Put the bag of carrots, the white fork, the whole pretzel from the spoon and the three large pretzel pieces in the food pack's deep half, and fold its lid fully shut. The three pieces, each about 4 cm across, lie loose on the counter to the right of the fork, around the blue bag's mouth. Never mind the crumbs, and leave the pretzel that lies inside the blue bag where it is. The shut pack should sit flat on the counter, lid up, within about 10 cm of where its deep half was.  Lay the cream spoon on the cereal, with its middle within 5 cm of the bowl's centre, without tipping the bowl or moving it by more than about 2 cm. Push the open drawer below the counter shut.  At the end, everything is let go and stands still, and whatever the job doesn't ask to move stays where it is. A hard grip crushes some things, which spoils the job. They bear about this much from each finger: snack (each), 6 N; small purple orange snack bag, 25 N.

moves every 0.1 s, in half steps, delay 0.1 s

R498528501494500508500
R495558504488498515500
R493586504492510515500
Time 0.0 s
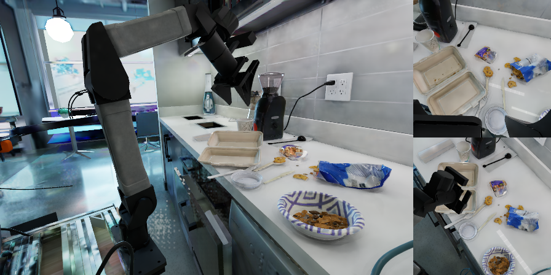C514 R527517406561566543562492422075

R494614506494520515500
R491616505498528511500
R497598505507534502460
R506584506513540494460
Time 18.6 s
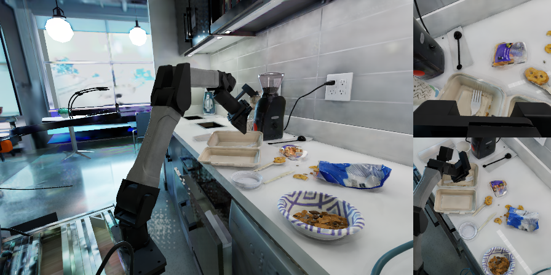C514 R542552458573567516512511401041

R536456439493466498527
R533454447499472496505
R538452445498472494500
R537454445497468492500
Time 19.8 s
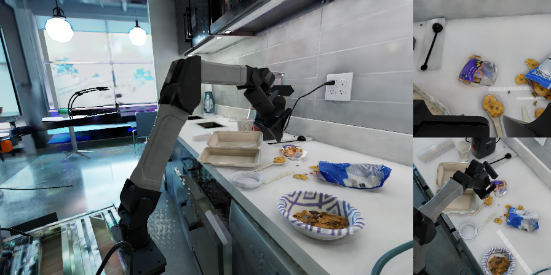C514 R564553430566573521535496406068

R516526486499494503500
R512530492499494504500
R512544492498496507500
R511550494496496508500
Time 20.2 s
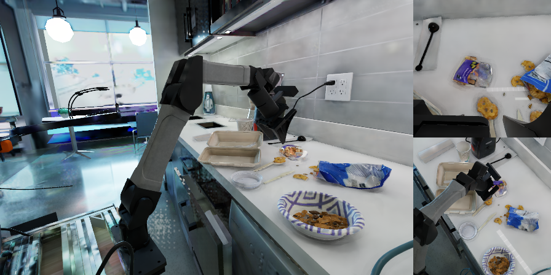C514 R566555429565574520535495406068

R508550497496496508500
R506544500498494507500
R506536500497494505500
R506530498499494504500
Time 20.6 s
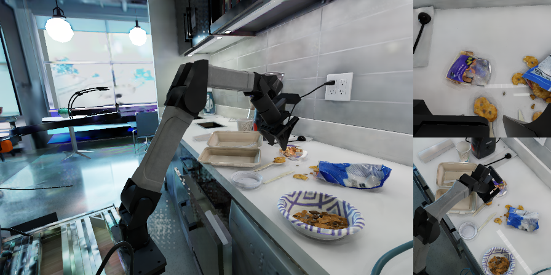C514 R566561429562576518535494407068

R506528498499496504500
R506526498
R508526497
R506520498
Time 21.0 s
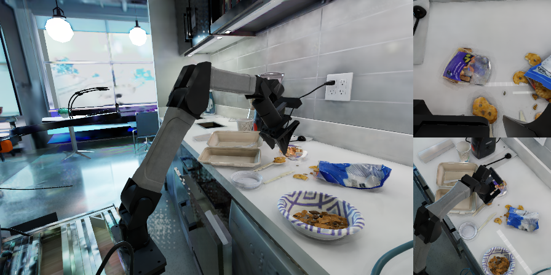C514 R567564428561578517535493407068

R506518498
R504516499
R502516499
R502516499
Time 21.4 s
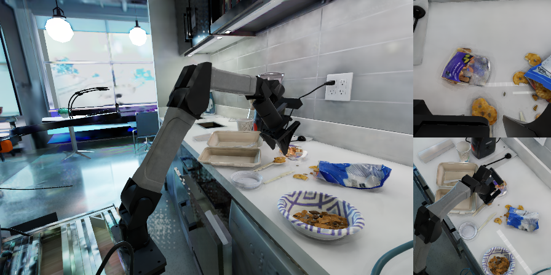C514 R567564428561577517535494407068

R502512499
R503504501
R501498504
hold
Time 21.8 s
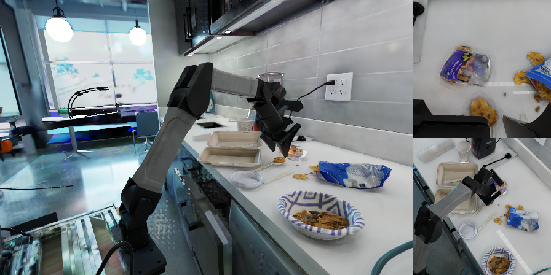C514 R568566428560578519536494407068

hold
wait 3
R495508504497500503500
R493518504496500506500
R493518504496500506500
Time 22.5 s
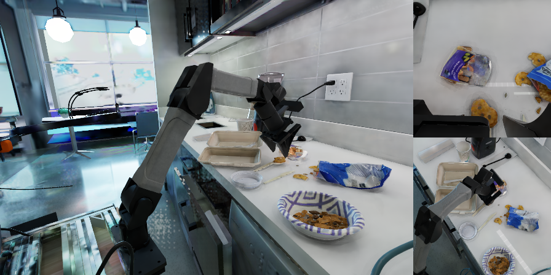C514 R568566428560578519537494407068

R494522502496500506500
R494518502496500506500
R494518502496500506500
R494516502495502504500
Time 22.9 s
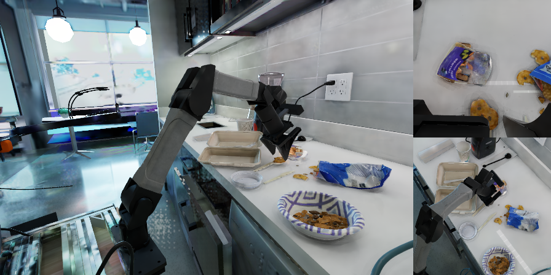C514 R567569428558579518537494407068

R494518502496500506500
R494518502496500506500
R494516502
R494510502
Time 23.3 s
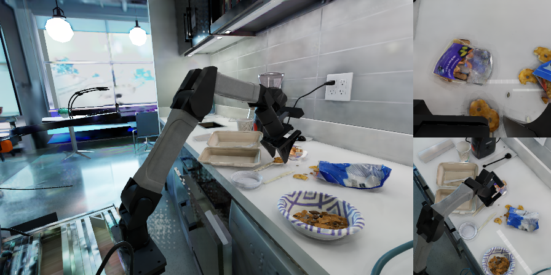C514 R567572428557580517537493407068

R494504502
R494502502
R494502502
R494502502
R494502502
R494500502
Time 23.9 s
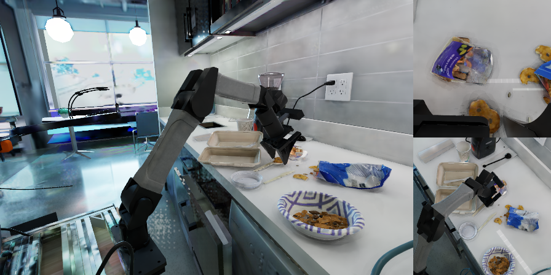C514 R567573428556581517537493407068

R496498501
R499494503
R503492501
R503492501
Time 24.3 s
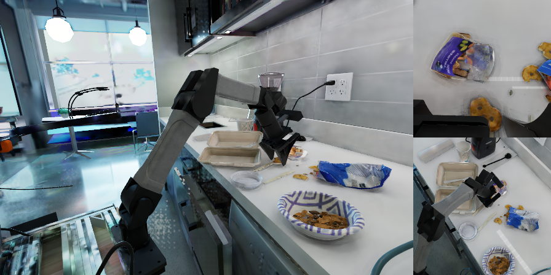C514 R566573428555582516538493408068

R503496501
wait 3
R500498500502502499483
R500500500502502499483
R500500500502502499494
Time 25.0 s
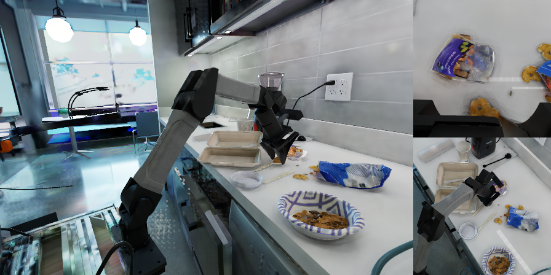C514 R566573428555582516538493408051

hold
hold
hold
hold
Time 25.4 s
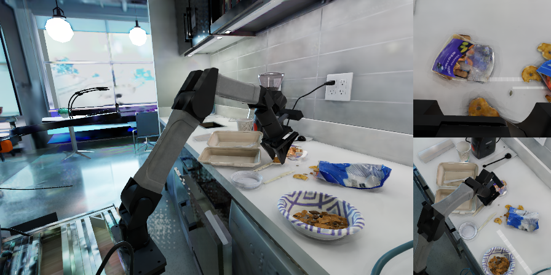C514 R566573428555582516537493407051

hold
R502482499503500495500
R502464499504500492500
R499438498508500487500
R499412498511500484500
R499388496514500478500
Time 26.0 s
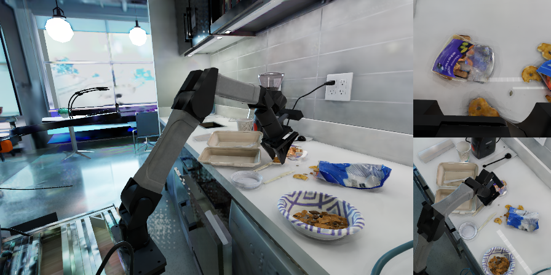C514 R566572428556581517537494407051

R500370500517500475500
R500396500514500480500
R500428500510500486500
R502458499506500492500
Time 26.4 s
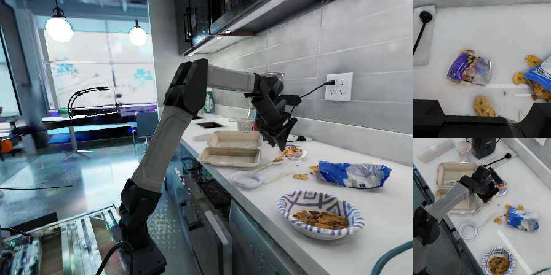C514 R566559428562575521536496407049

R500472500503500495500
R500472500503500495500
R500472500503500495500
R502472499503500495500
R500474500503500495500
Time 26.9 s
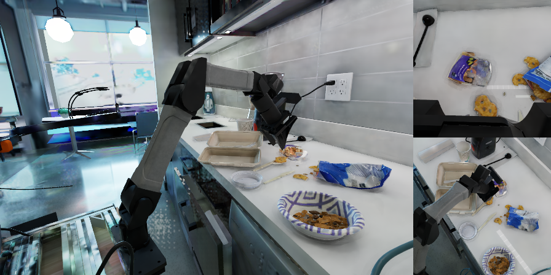C514 R566559428563575522536496407049

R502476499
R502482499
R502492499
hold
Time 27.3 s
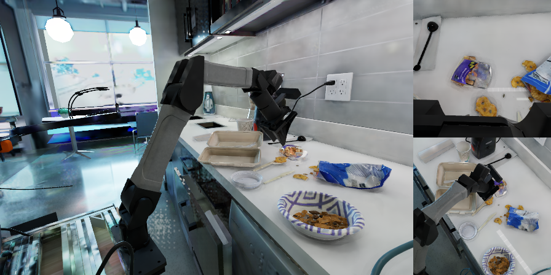C514 R567555429565573523536497407049

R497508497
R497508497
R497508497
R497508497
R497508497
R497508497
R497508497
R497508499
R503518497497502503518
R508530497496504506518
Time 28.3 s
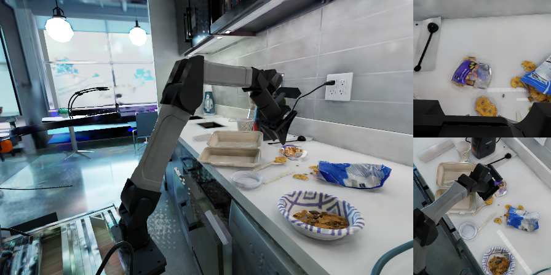C514 R567555429565573523536497407059

R511542496494504508508
R516552497493506511500
R516564499493506511500
R515574501492506513500
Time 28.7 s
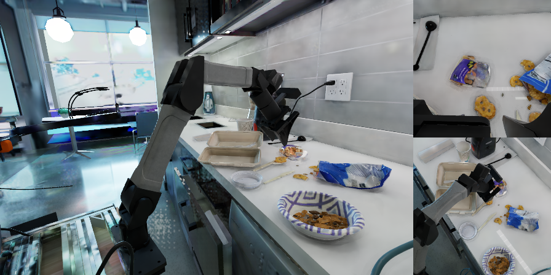C514 R567556428564574521535496407067

R510582499490504514500
R510580499490504514500
R510568499494504513500
R510564499493504511500
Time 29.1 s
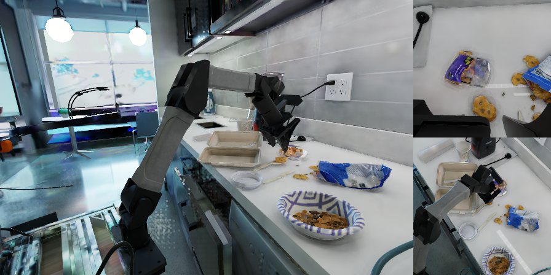C514 R567562428561577518535494406067

R510558499495504510500
R511558501495502510500
R510558499495502510500
R511558501495502510500
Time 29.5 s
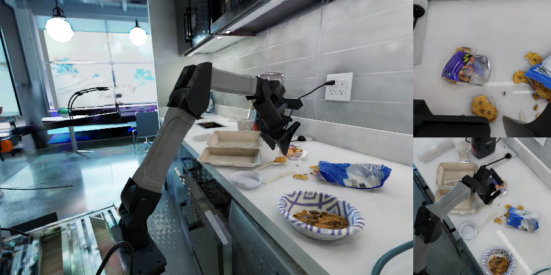C514 R567565428560578517535494406067

R509558501495502510500
R509556501495502510500
R509550501496502508500
R511544501496502508500
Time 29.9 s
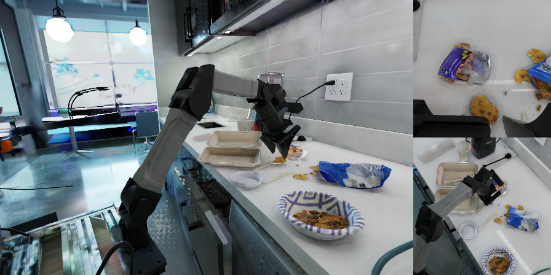C514 R567568428558580516535493407067

R511540501498502507500
R511540501498502507500
R509540501498502507500
R509540501498502507500
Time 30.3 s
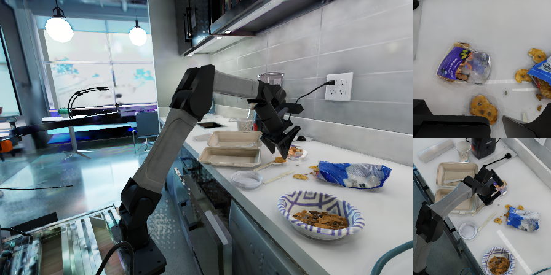C514 R567568428558580516535493407067

R507536502497502505500
R504522501
R504504501
R504492501
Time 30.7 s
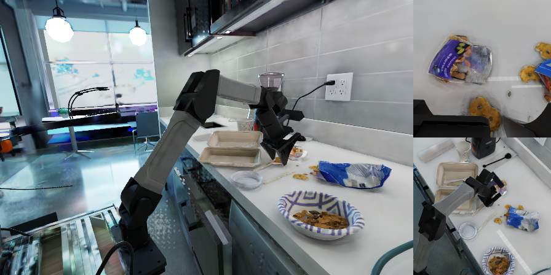C514 R567574428556582514535492407067

R504492501
R504492501
R504492501
R504492501
R504492501
R503492503
R503492503
R503492503
R501496502501500497483
R500500500502500499483
R500500500502500499493
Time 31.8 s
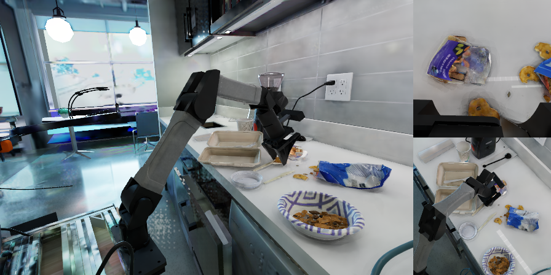C514 R568574428556582514534492406051

hold
R496502499
R495502497
R495504497
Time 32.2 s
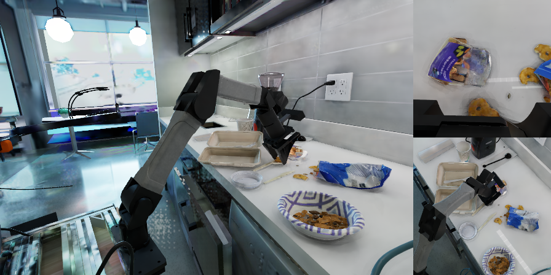C514 R568574428557581514534493406051

R494504496
R492504496
R492504496
R492500496
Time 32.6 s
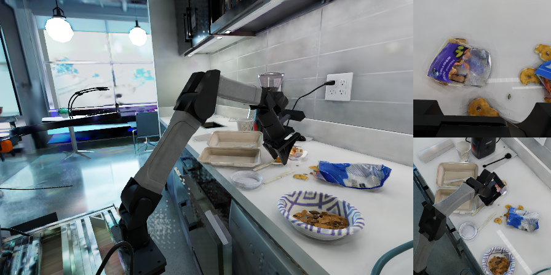C514 R568574428557581514534493406051

R492500496
R492500496
R494500496
R494500496
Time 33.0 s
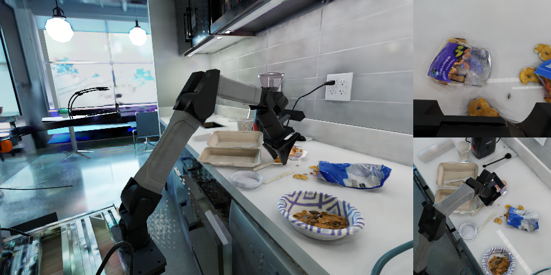C514 R568574428557581514534493406051

R495500497
R495500497
R497500497
R497500497
R497500497
R497500497
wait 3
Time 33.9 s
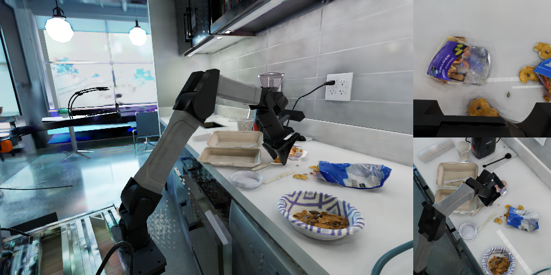C514 R568574428556581514534493406051

R500480500503500495500
R501462502504500492500
R501438502509500489500
R504416505513498483500
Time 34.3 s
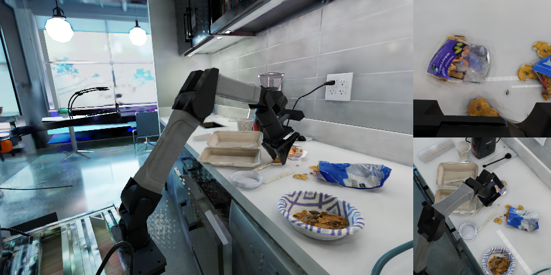C514 R567572427557581514534493406051

R506404506514498480500
R506402506514500478500
R508434506509500484500
R509464508507500489500
